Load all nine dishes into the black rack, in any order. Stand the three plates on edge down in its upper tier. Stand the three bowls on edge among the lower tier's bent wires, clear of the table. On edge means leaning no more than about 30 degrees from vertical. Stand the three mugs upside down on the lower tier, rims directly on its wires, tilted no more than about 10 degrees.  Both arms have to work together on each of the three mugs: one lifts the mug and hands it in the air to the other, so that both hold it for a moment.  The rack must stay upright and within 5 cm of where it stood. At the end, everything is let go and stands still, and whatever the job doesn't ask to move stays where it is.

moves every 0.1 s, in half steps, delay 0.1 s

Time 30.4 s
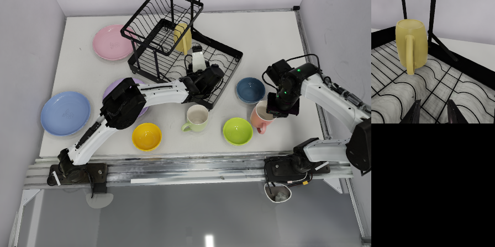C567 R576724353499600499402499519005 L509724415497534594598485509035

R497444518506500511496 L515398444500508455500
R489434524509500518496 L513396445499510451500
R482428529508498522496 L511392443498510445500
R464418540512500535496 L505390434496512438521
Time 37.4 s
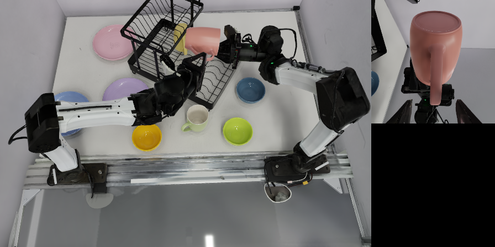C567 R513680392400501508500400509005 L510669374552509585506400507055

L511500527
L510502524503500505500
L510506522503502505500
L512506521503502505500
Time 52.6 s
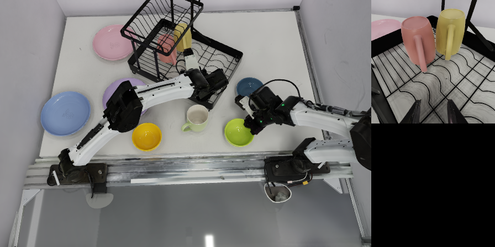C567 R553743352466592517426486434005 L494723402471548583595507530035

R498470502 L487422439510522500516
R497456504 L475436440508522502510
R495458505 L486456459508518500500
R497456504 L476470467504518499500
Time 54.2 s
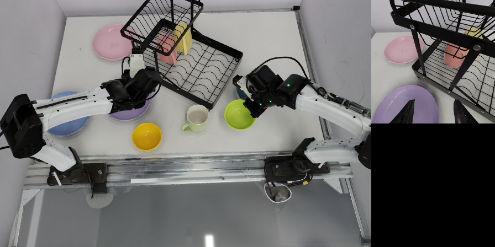C567 R550718363477592532429506429005 L453700388495550587600505503050

R495472550526492481496 L464498528499522496500
R491468555529492477496 L449504531496522497500
R491474545526494481496 L466502528498518498500
R491468555528492479496 L470496529498522498500
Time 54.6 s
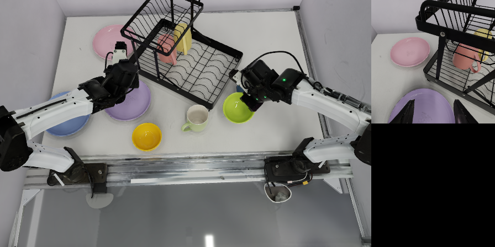C567 R549714369483590540433519428005 L441699391500551586600503499050

R492464564534492474496 L470500531498524498500
R490466561531492477496 L472508529498520498500
R487460569536492472496 L492506521498518498500
R486456575540492471496 L524506513500518498500
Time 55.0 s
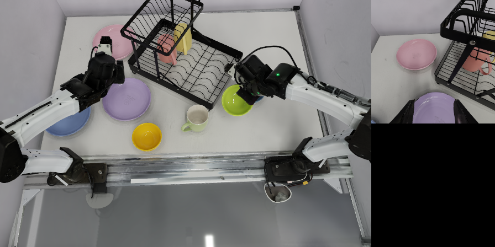C567 R548710375491587549439534429005 L433697394504551586600502494050

R479448588547490466496 L532510512500514498500
R476446595550490465496 L526510513500510498500
R473446597552490463496 L524508513500508498500
R471446596554492463496 L522510512500506498500
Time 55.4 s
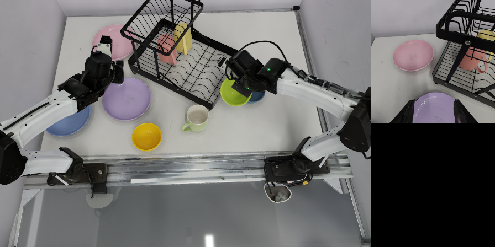C567 R545705385501578563450555433005 L435697394508552585599501490050

R468450594554492463496 L518510512
R466452591554494463496 L515510509
R464454591556494464496 L509504506
R465454589556496464496 L506498501
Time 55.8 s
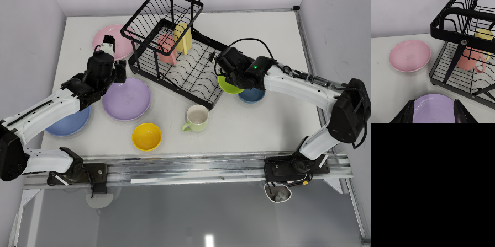C567 R541702396510563577467575442005 L436699395509552585599501488050

R463454585556498464496 L502496500
R464456581556498462496
R461464574554500462496
R462470568554502462496
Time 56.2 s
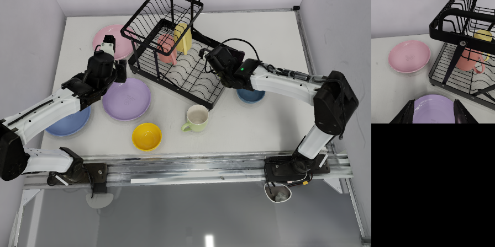C567 R535700407515544589485590458005 L437699396510552585599501488050

R464490558550506463496
R468506549543508466496
R474510540538510473496
R487500524530510483496
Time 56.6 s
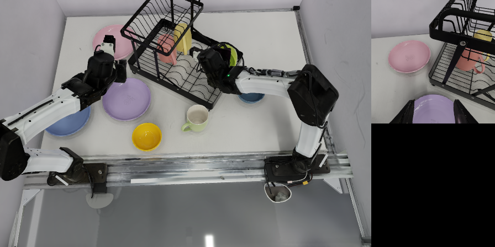C567 R528703416520524595504597475005 L437699396510552585599501488050

R493494517524510490496
R496492509522510494496
R494500509517510495496
R494510509515510495496
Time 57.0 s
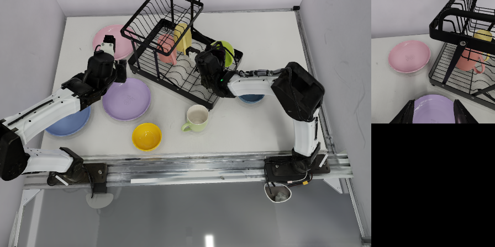C567 R526704419523515596509598483005 L437699396510552585599501488050

R495508507513508496496
R492498509514508501496
R492492509514508503496
R490492508514508503496
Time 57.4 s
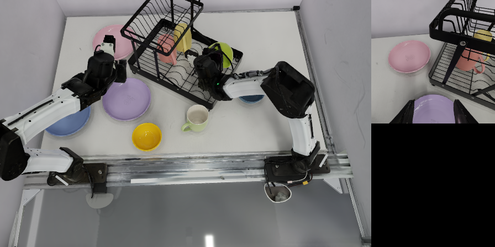C567 R525707420526512596514598484005 L437699396510552585599501488050

R493490505511506504496
R496490501509504504496
R500488500509504506496
R500486500509504506496
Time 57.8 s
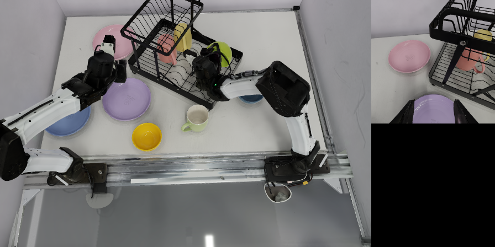C567 R524708421526509596515598486005 L437699396510552585599501488050

R500490500507504505496
R500492500507504505496
R500494500505504505496
R498496500
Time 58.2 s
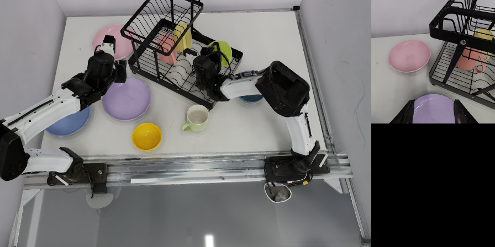C567 R524707421528508596514598488005 L436699395510552585599501488050

R498496500
hold
hold
hold
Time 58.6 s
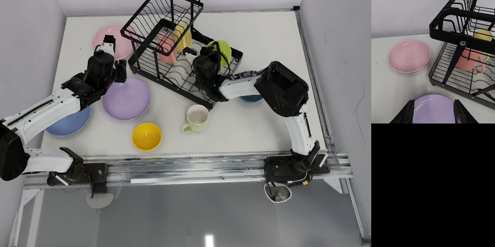C567 R524706421528507596512599490005 L437699396510552585599501488050

hold
R498502502497496495496
R493504503496494491496
R491504506494492487496
R486506508495490485496
R486508510495490485496
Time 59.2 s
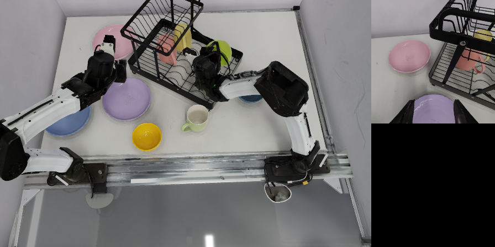C567 R523706421528507596516598489005 L437699396510552585599501488050

R486510511495490485496
R493518517496490489496
R498524522499492494496
R503530525500494498496
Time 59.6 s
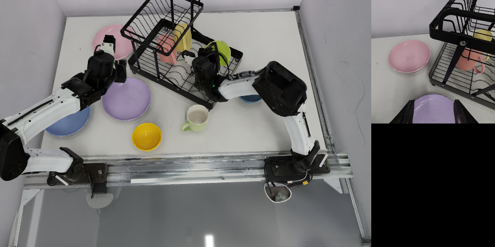C567 R522708422525507597522597487005 L437699396510552585599501488050

R511536529
R516536532
R518532532
R515532527
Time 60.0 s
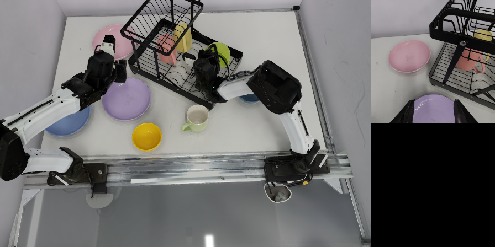C567 R523715425525508597524596486005 L437699396510552585599501488050

R512534523
R504532511
R498530500
R494524491
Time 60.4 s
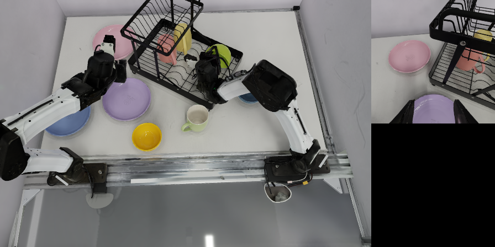C567 R524720427524508597524596487005 L436699396510552585599501488050

R490518486
R496512487
R498508489
R503506493500500500526
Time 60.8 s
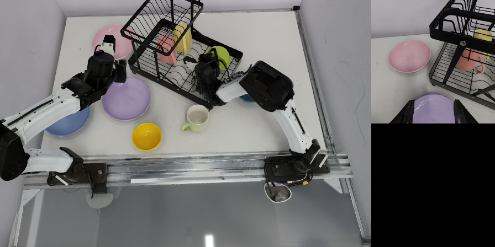C567 R522722426523507597523597488005 L436699396510552585599501488050

R507508495498500500526
R507508495498500500522
R507510495
R507508495
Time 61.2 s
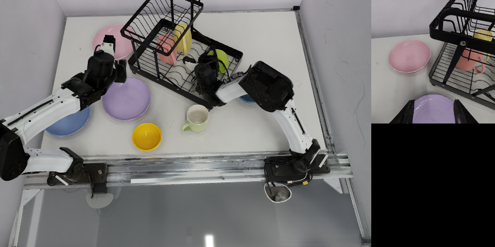C567 R522721426523507597522597488029 L436699396510552585599501488050

R507508495
R507508497
R504502499
R496492481 L514502490494502501500
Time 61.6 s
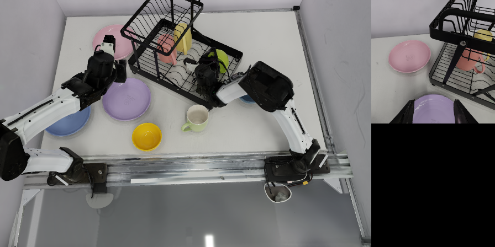C567 R523723425524507597523596487029 L436699396510552585599501488050

R489484459 L530502479487504502500
R486468446 L549504467479508504500
R483446442 L559514458472508507500
R494426448503502507500 L563532449462506509493
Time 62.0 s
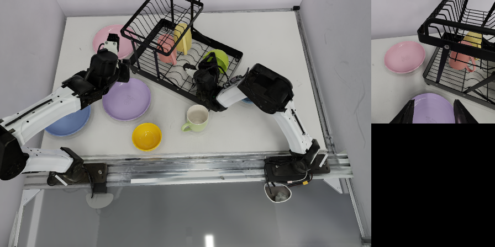C567 R521724418522509597525596486029 L444694393514554583599500483050

R507420454502504511500 L562544443455506514492
R515440466498504508500 L545546447459504512494
R532450472495502513500 L543546445461502513500
R548458473491498517500 L544548441459504514500
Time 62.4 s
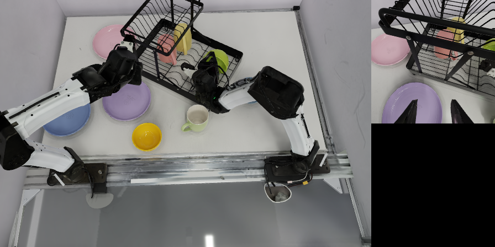C567 R521713413521509597519597487029 L454695386516566573598500478043

R556462474488496518500 L552544439459504514500
R557456478487492526520 L559544436457506514500
R558460485486492530520 L558546432453506513500
R565474490484492530513 L556546429453506513500
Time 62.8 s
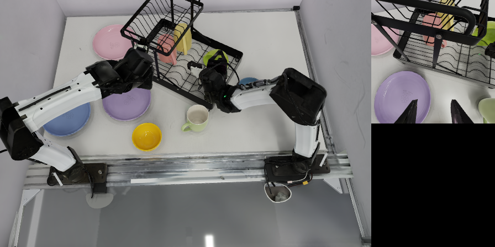C567 R530705408518515597507598484049 L465696379517576563596501474043

R569484491480492529500 L559550428450506515500
R565486490480490529500 L559556426450506517500
R561488487480490529500 L557556427450506517500
R560488485480490529500 L556560429448506518500
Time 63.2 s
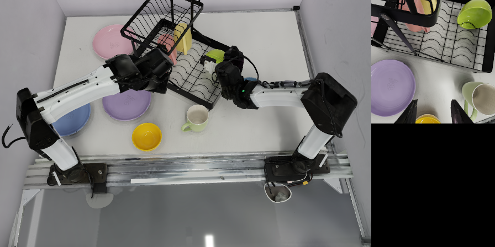C567 R541700406513523596493597478049 L478698372517586548595499469043

R558490485480490529500 L554562429448506518500
R554494484481490527500 L552562431450506519500
R548496485481490525500 L548574432450506519500
R539500485482490521500 L543578435452506519500
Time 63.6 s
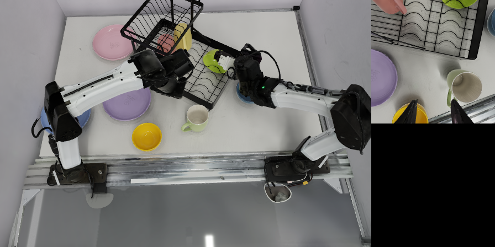C567 R550696404507530595478594472049 L490702366515594532594497465043

R529506487482492517500 L536576442455504520500
R523510488486492511500 L526568448460504519500
R512514492489494506500 L510562457468502516500
R507514495491494502500 L497558465475500514500
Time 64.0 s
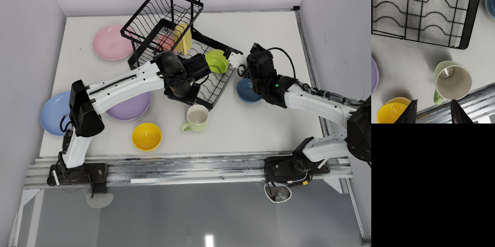C567 R555695403502535594472590467049 L498710362512598518593496463043

R502512498494496501500 L491554472479498512500
R502508500 L490552476484498511500
R504506501 L492558478484500511500
R504504501 L492562480484500511500
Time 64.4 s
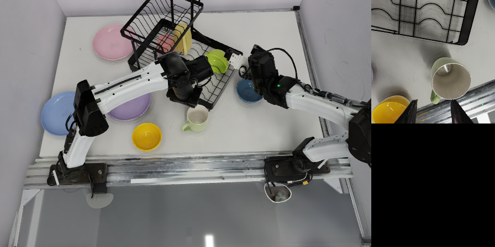C567 R555696402500537593472589465049 L498712361511598516593496463043

R504502501 L494562480484500511500
L496562481486500511500
L493558482486500511500
L491554482488500512500
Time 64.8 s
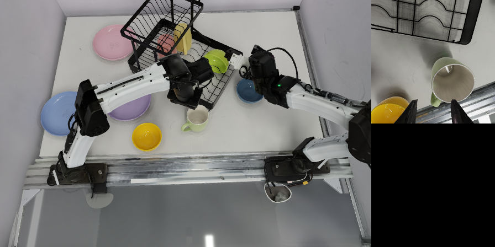C567 R555696402500538593472589464049 L498715361510598515593496463043

L489548482488500510500
L488544479488500510500
L488542479486500510500
L490538480488500510500
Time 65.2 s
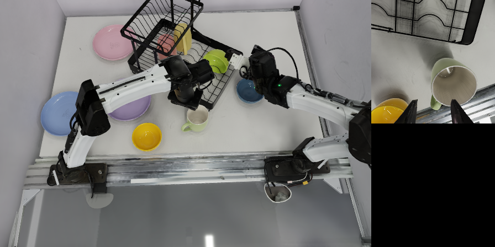C567 R555696402500538593472589464049 L498716361510598514593496463043

L490536480488500510500
L489534484488500510500
L492528486490498508500
L493516493495498505500
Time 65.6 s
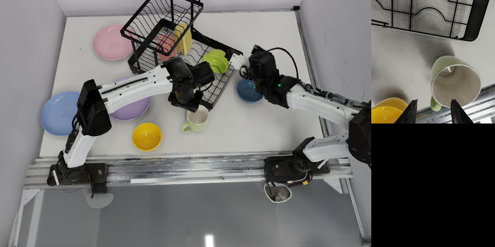C567 R555696402500538593472589464049 L498720359507599510593497463043

L493504495
L493496497
L496492499
L496492499
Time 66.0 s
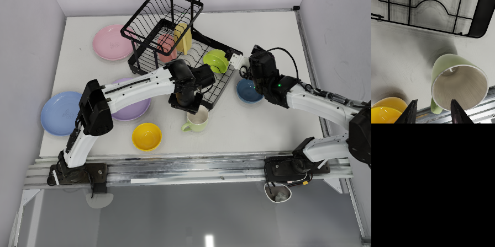C567 R555696402500538593472589464049 L498722359506599509593498464043

L498492500
L498492500
L500492500
L500492500
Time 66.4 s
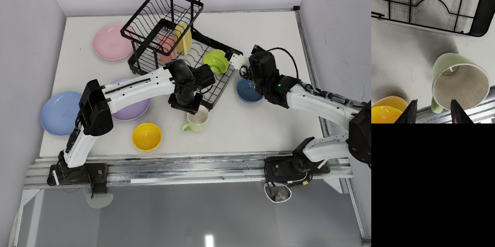C567 R555696402500538593472589464049 L497722358505599509593499464043

L500492502
L502492502
L501512504500504498500
L502532509500508498500
L504550511500508498500
L511552514503506494500
L519544518503506493500
L521540518505504493500
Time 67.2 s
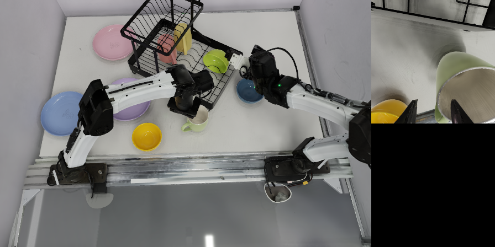C567 R555696402500538593472589464049 L496729357502600507593500463043

L519532518503504493500
L515536517503504494500
L511530514503504496483
L510524514502504498483
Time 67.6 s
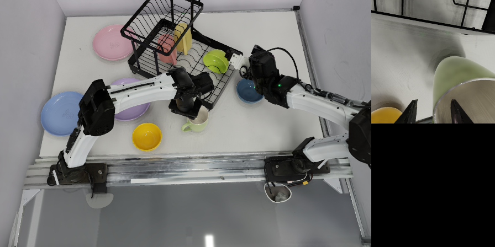C567 R555696402500538593472589464049 L497732358505599509593499463037

L508520514502504498488
L506520511
L506520511
L504520509
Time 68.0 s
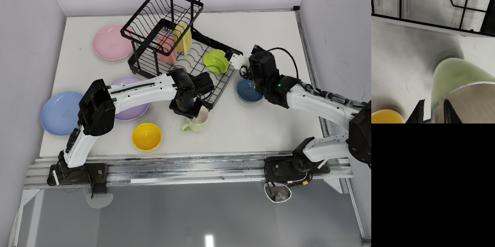C567 R555696402500538593472589464049 L498732359506599509593498462026

L504518509500504500489
L501518506500502502489
L499514506498502502493
L497508506
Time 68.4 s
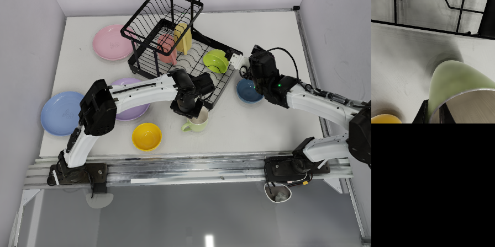C567 R555696402500538593472589464049 L499734359506599509592498460015

L497500504
L498498502
L500498500500498500485
L500498498500498500485
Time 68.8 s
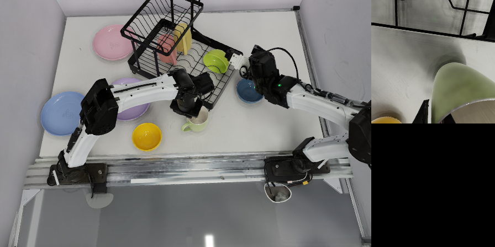C567 R555696402500538593472589464049 L498734360506599509592498460008

L500498498500498500493
L500496498500498500495
L500496498500498500495
L500496498500498500495
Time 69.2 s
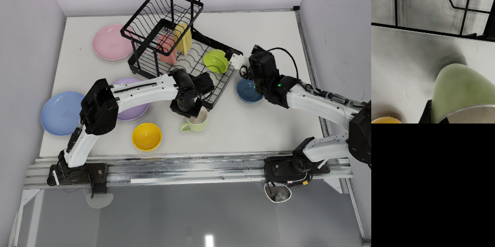C567 R555696402500538593472589464049 L498735360506599509592498460006

hold
L500496498
R500498500496498509500 L500490498
R500496498494496519500 L500484498
R498492498490494533500 L500478498
R495490493487488544500 L500472498
R487492491484486552500 L502464500
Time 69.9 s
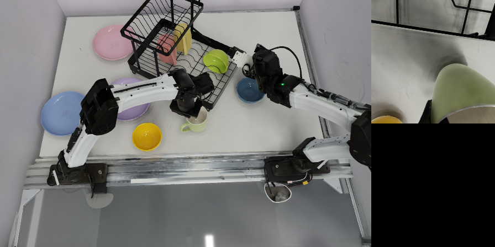C567 R557695403497539592462585463049 L497735359504600508592499461006

R484492489481482555500 L508458502
R478494486479480557500 L511454504503500494495
R476496485477480557500 L513450505503500493495
R475494483477478559500 L512442502504500491495
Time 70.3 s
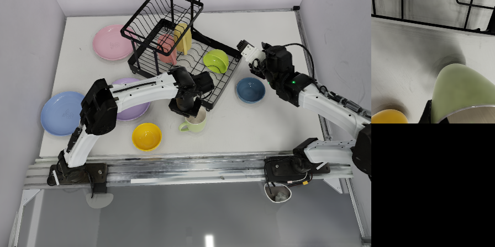C567 R559692402484541590444571457049 L497732359503600508592500461006

R473490483476478561500 L512434502504500491495
R473486481478478561500 L512426500504500489495
R474484479478478561500 L512418500505500487495
R472484476478476561506 L516404499504496478495
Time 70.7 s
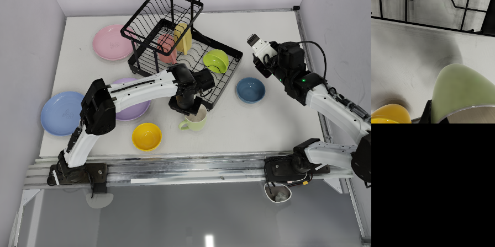C567 R559690401469541586429550450049 L497728359503600508592500461006

R474486477476476561506 L519392497504494470495
R474488475474476560500 L528378503506490458495
R475488473475474558500 L537364511507488451495
R475486471475474558500 L548362526509484441495
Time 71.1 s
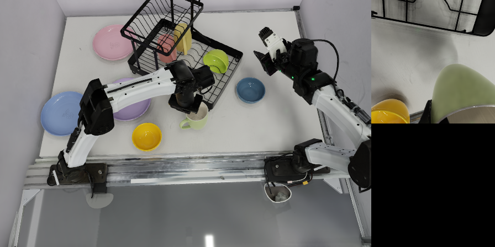C567 R559686400454538581421526444055 L498722358508599507593495464006

R475484469474474560500 L556372539510482437495
R477482469474474560500 L571388556513480431495
R478480467474474560500 L579398564514480429495
R480476468477472559500 L588406572514478427495
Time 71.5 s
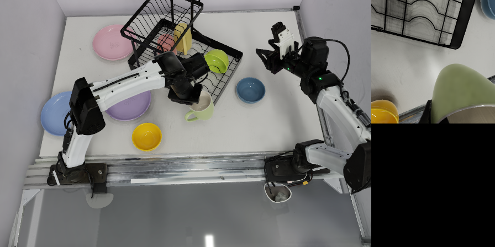C567 R560683398441531575421498439055 L503714364526596510594477473006

R482472466477472559500 L595402577514478425495
R486470467477472559500 L602396583517478420495
R483478470482476543500 L585398565517486432495
R486478469482474543500 L587400568517486432495
